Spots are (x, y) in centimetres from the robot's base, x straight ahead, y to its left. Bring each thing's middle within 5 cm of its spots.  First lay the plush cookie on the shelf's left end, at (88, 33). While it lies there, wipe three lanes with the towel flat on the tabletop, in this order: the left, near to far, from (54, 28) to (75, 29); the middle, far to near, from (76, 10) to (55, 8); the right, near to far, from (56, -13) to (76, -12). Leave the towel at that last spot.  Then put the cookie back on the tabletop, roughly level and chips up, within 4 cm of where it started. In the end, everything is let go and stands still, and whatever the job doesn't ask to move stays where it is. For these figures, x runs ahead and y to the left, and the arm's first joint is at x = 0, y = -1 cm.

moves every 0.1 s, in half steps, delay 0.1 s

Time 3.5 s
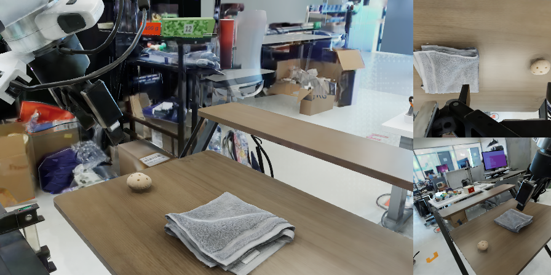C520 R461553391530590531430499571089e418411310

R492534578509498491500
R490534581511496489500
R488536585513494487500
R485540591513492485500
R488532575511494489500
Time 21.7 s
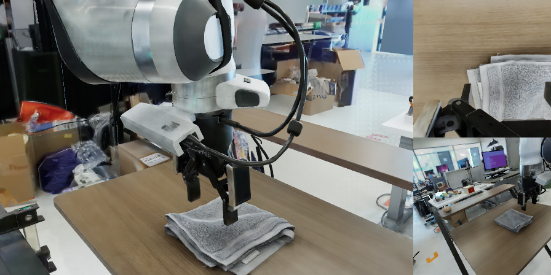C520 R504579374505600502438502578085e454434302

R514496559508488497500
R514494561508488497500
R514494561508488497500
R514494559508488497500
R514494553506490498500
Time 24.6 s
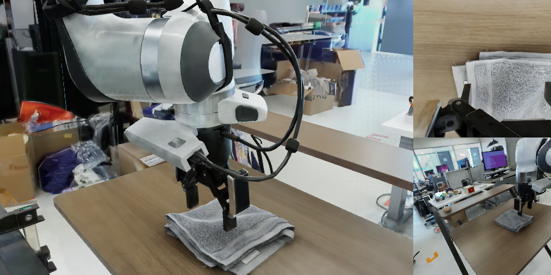C520 R503586379504600504433500574085e457440306

R518582527504502494500
R520576526504502494500
R518572523505502492500
R516572523504502494500
R502558528504502494500
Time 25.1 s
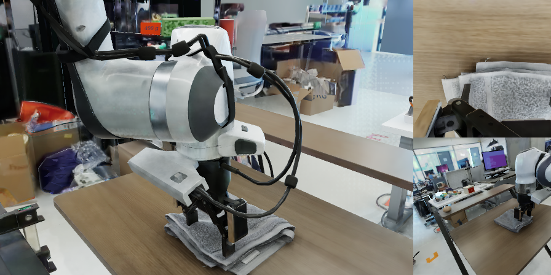C520 R503598380504600504433500574085e461448310

R486546533504502494500
R457542543504502494500
R432540553504502496500
R418540552
R402540547e471508572
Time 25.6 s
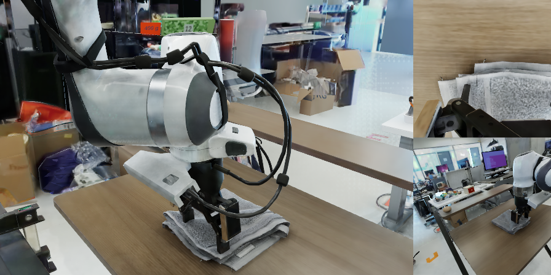C520 R500599386506600505434500575085e460450314

R393540540e466504574
R385540534500502500500
R402540521
R400540519
R398540519498502502500
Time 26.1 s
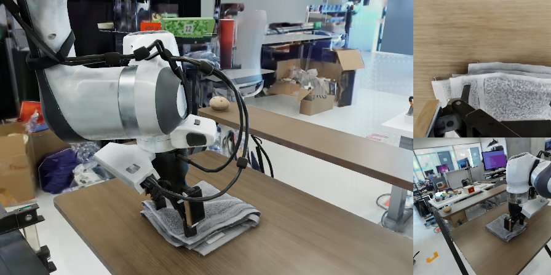C520 R487599396508599507434500575085e454448324

R390540522
R405540515
R401540517498502504500
R400540519
R398534527
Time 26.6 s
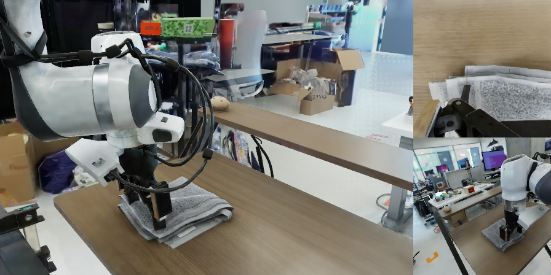C520 R472600402507600506435500576085e449446331

R412534518
R408532519
R406532521
R398532525500502500500
R414532518
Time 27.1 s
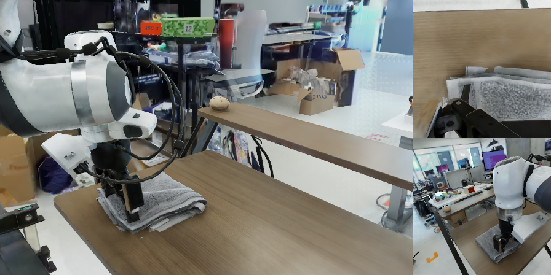C520 R459600409506600506436500577085e443446336

R412532518
R408532519
R410532517
R420532518
R433532515
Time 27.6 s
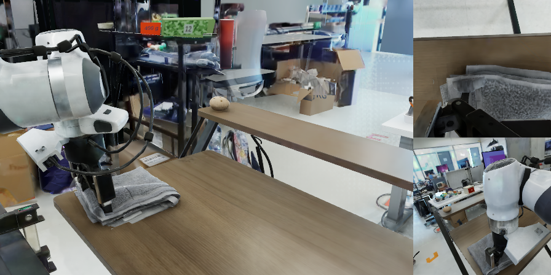C520 R445600415507600506436499577085e437446342

R473532518
R508532525e498534522
R543532537e515546517
R566532553
R578534560
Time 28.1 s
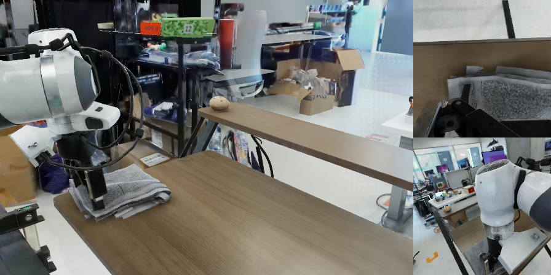C520 R442600419507600506436499577085e435447344

R580536564
R579536566
R579536568
R560536557
R560536557
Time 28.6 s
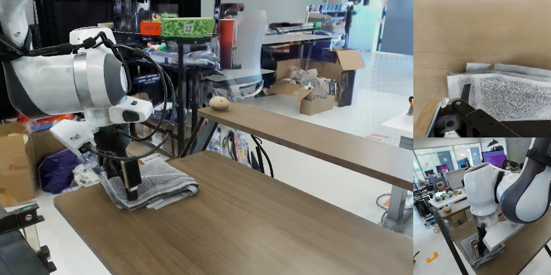C520 R457600429508600506436500577085e440454344

R562536559
R571536565
R560536555
R560538555
R556538550
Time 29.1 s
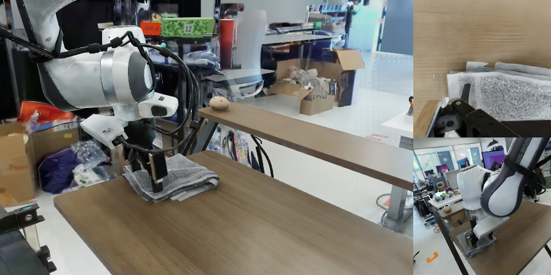C520 R469600438507600506436500577085e443462345

R555536548
R549536544
R541536539
R528536528
R524536524
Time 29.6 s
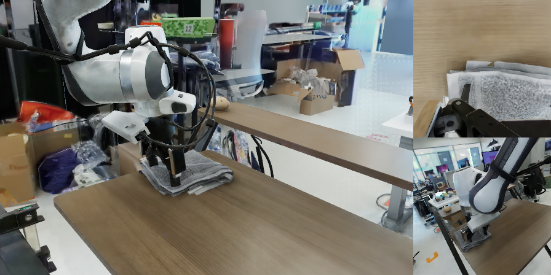C520 R477600445507600506436500577085e445469347

R521536520
R521536518
R521536516
R521536516
R521536516
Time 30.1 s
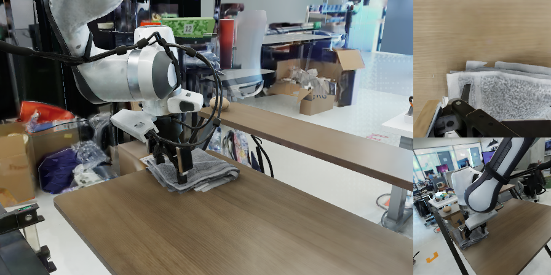C520 R481600448506600506436499577085e445473347

R517536513
R511536509
R508536507
R504536504
R502536502
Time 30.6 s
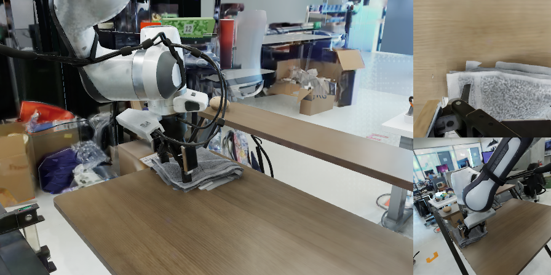C520 R483600449506600507436499577085e445476348

R502536500
R500534500
R500534498
R500534498
R500534498
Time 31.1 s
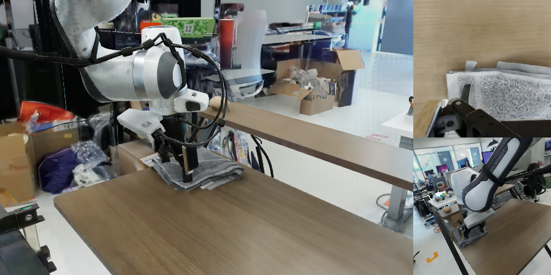C520 R483600450506600507436499577085e445477348

R520534475
R540534453
R540534451
R553534432
R558534418
R561534406
R549534411
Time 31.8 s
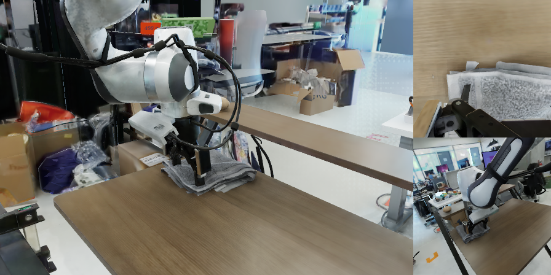C520 R492600445506600507437499577085e448476345

R547534405
R545534403
R550534395
R541534407
R541532403
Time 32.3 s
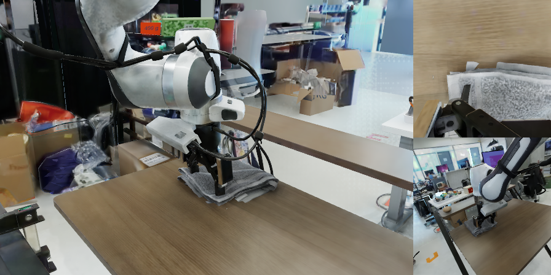C520 R503600434506600507437498578085e454474339

R542534399
R531534412
R511532409e512470473
R489532407e508460477
R457532403
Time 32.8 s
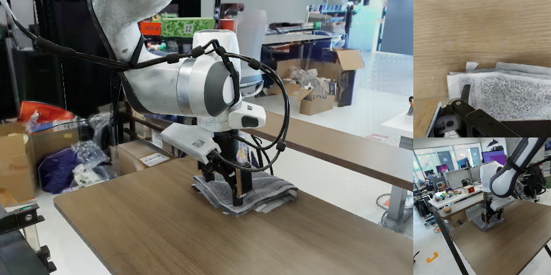C520 R511600423506600508437498578085e457470333

R432532395494500500500
R416532390492502501500
R402532387492502501500
R392532384492502501500
R388532383494502502500
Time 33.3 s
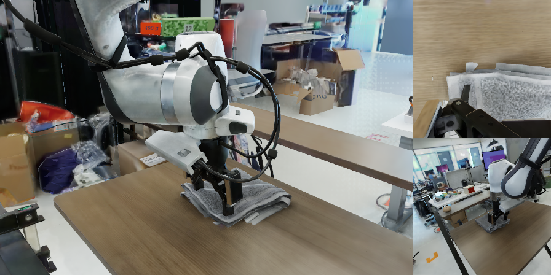C520 R504600414508599508436498577085e457461330

R401532396494502504500
R399532396492502503500
R395532396492502503500
R390532394494502502500
R401532404494500504500
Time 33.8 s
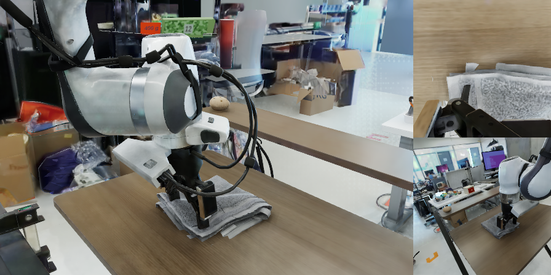C520 R492600403508599508436499577085e454452328

R397532402494500504500
R393532400492502503500
R387532395494502504500
R402532409492502505500
R407532405491500507500
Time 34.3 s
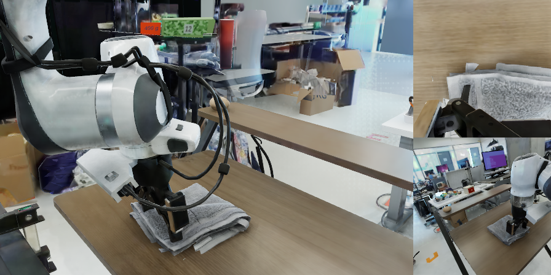C520 R481600393509599509436499577085e448445330

R411532401491500507500
R438530393494500506500e479488514
R464530385492500505500e492494503
R493530381492502505500
R517530379492500505500
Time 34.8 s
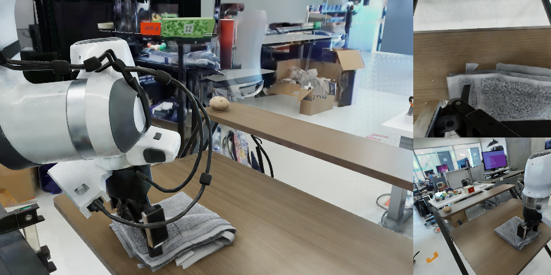C520 R475600383509599509437499577085e445441330

R533530378492498505500
R526530396494498506500
R532530396494498506500
R534530398494498506500
R540530395494498506500
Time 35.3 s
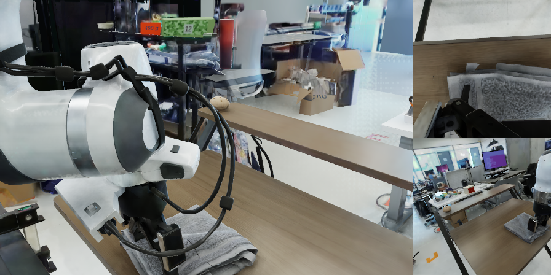C520 R483600369509599508438500578085e449440324

R531530408494498506500
R533530408494498506500
R535530410494496506500
R541530409494496506500
R534530420494496506500
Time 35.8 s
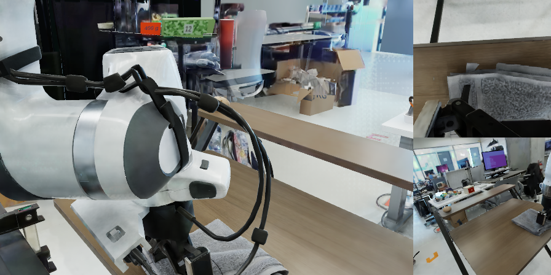C520 R493600356509599508438500578085e454440314

R542530421496498506500
R546532421496498506500
R547532427496498504500
R552532446e532534450
R555532464
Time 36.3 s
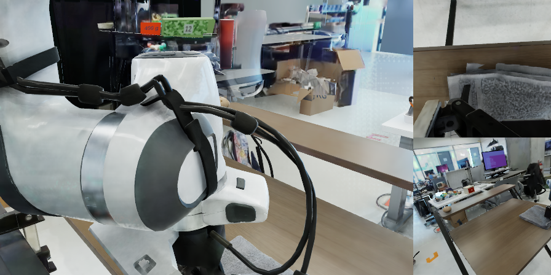C520 R503600344508599507438500578085e459441302

R560532502498498504500
R566532533
R559532542
R560532557
R561532565
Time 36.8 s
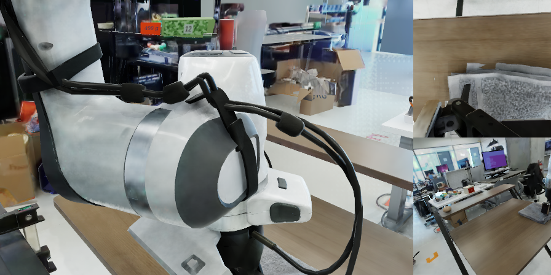C520 R514600345508600505437501578085e462444297

R567532571
R556534560
R560534561
R562534563
R569532569
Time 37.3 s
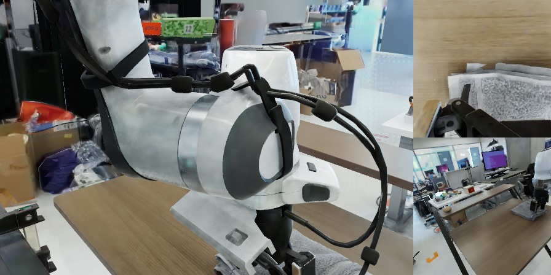C520 R524600355508600505437501577085e465450299

R558534560
R558534560e519570536
R556532558e515568539
R554532558
R548532554
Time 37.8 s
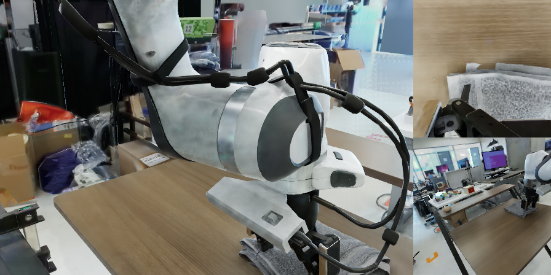C520 R534600365507600506437500578085e467458302

R541532545
R528532530
R524532524
R521532520
R521532520
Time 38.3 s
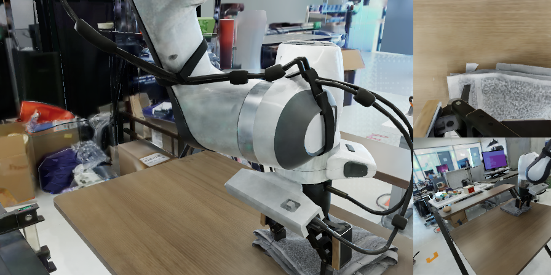C520 R540600371507600506437500578085e468463306

R519532519
R519532519
R516532521
R515532519
R511532515
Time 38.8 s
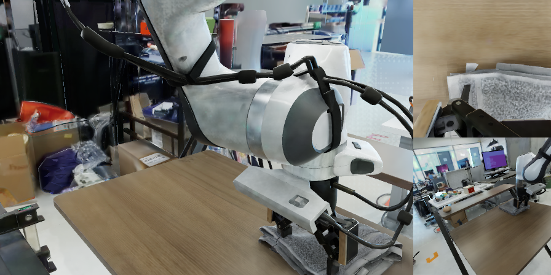C520 R543600374507600506437500578085e468466307

R507532511
R503532508
R502532506
R502532504
R500532504
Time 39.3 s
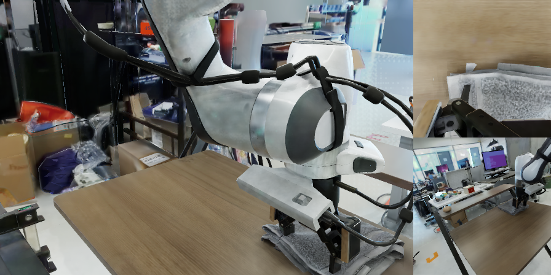C520 R544600375507600506437500578085e468466308

R500532504
R500532504
R498506502
R496480502
R492438501
R488398499
R475370514500498498500
R460358525502496496500
R440372554507490490500
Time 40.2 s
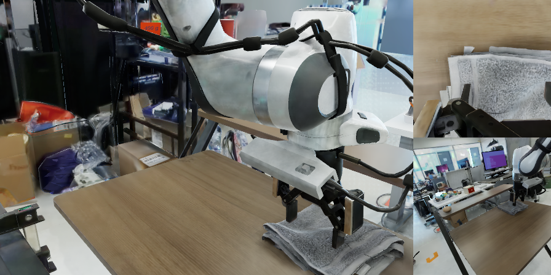C520 R545588380508599508437499577085e467460307

R426390575511488485500
R426418577511490485500
R437436572511492483500
R447448564511494483500
R465460542509496485500
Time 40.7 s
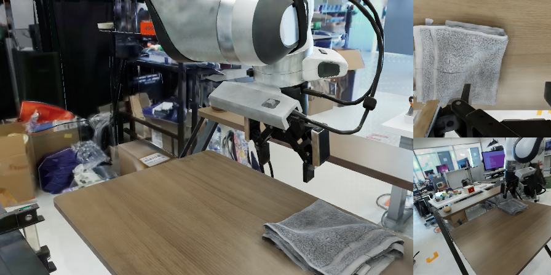C520 R535570396513598516430497572085e460447309

R469460544509496485500
R468456550511496485500e468462522
R465452562511496483500e464462525
R468458548509498485500
R468458552509498485500
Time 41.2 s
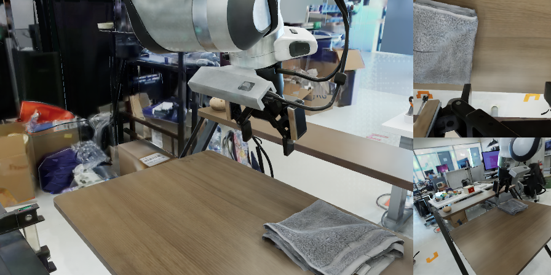C520 R529563408518596524427497568085e457443312

R470458554511496483500
R469456562513494481500
R474466548511496485500
R474468552511496485500
R474468558511496485500
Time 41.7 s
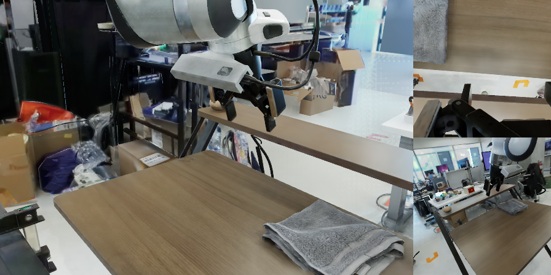C520 R523557420523592531424497565085e453441317

R471466570513494483500
R476470556511496485500
R477470563511496487500
R481470571511496487500
R480470583513496487500
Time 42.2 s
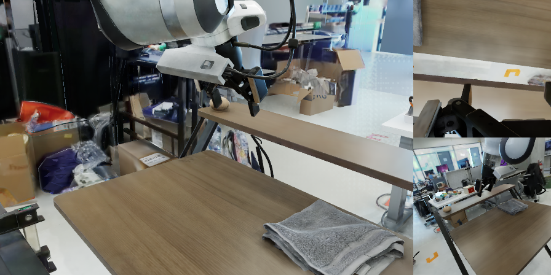C520 R517553432527589537421498561085e450440322

R487478569511498489500
R484484577511496489500
R486490583513496489500
R485494595515494489500
R488498581515496491500
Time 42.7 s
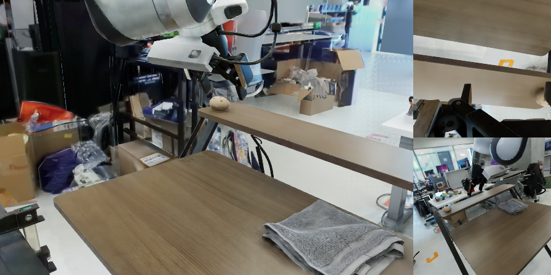C520 R511548445529586541419500558085e447441328

R488502587515496491500e486540553
R489504591515494489500e486546557
R485504601515494489500
R488504587515496493500
R488506583515496493500
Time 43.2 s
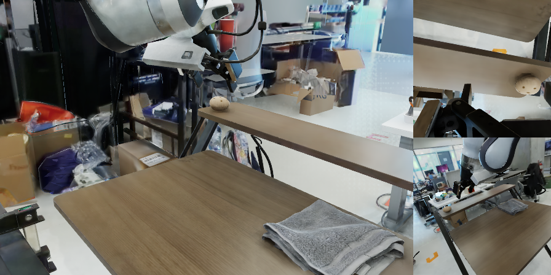C520 R507548459531582547416501555085e444446336

R492506576515498493500
R495506570515498493500
R495506564512498495500
R496504556512498495500
R501504542510498495500
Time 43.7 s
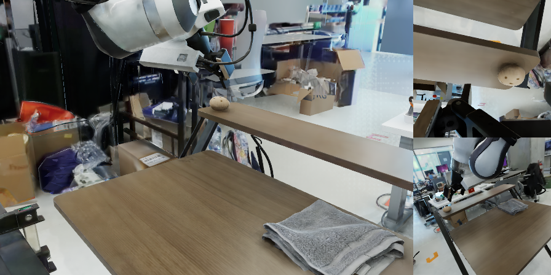C520 R504548470532580551415500553085e442452341

R501504536508498495500
R499504534508498497500
R498504534508498497500
R498504534508498497500
R496504534508498497500
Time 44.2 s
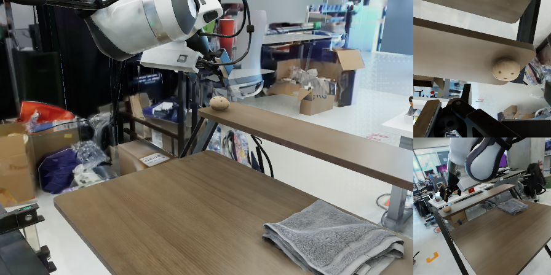C520 R504548474532578553415500552085e442455344

R496506534508498497500
R496506528506498496500
R498506522506498496500
R501504516506500496500
R501504514506500496500
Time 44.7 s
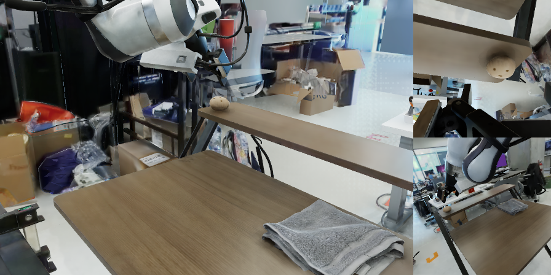C520 R503548477532577554414500551085e442457345

R501504512506500496500
R499504512506500496500
R499504512
R499504508
R502502504
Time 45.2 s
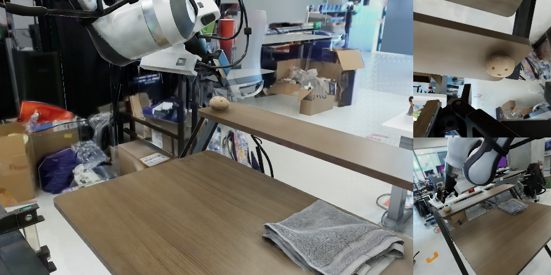C520 R503548478533576556414500551085e441458346

hold
hold
hold
hold
hold
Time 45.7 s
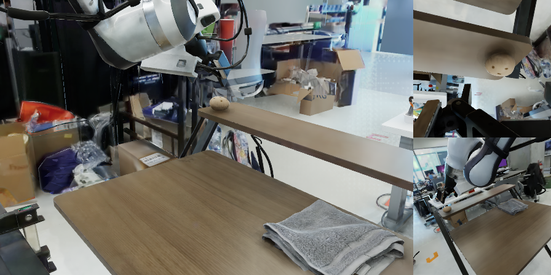C520 R503548478534575556414500551085e441459346

hold
R505516510498500502487
R514534523498500502487
R521552538498498502490
R527564544
R525558540
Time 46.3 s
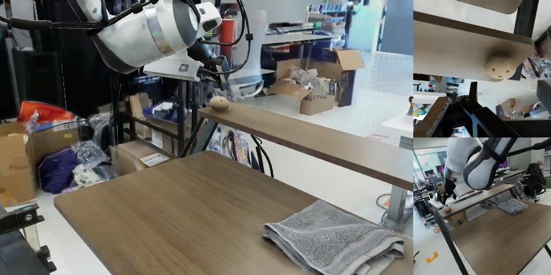C520 R504552481534575557414500551072e442464348

R527550536
R526540532
R524532530
R520528526
R514522521
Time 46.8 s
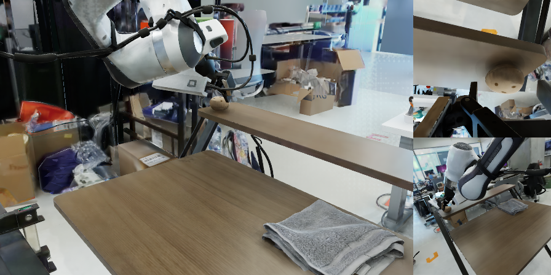C520 R508560486534575557414500551072e442479351

R511520517
R509518515
R509518513
R509520513
R509520513
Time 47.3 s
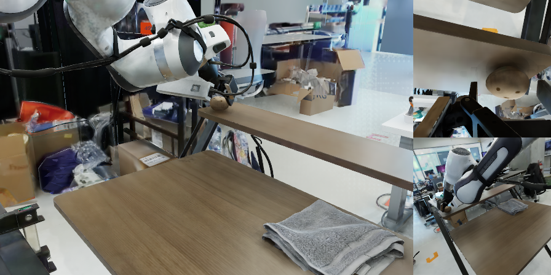C520 R510563489534575557414500551072e441487352

R505516508
R504512504
R504508500
R502506498
R502506498
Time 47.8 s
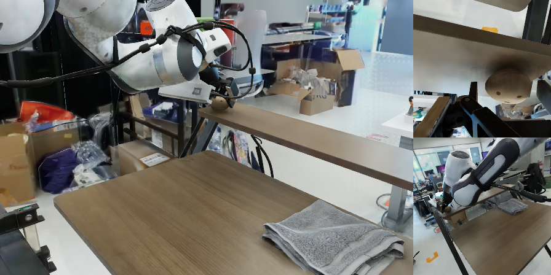C520 R510564491535574557414501551072e439493353

R500506498496500504500
R498504498
R498504498
R498504498498500502460
R500502498500500500460
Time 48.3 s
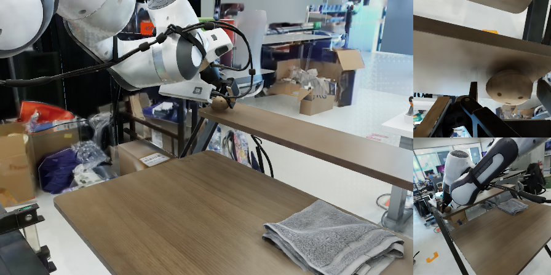C520 R510565491534576556414500551070e438494353

R500500500500500500460
R500500500500500500460
R500500500500500500468
R500500500500500500473
R500500500500500500473
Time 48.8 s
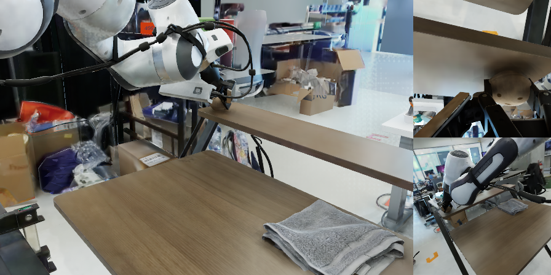C520 R510565490533576556414500551042e438494353

R500500500500500500473
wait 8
R496476494
R495454490
R480440468
R470432444
R458452413
R452474386
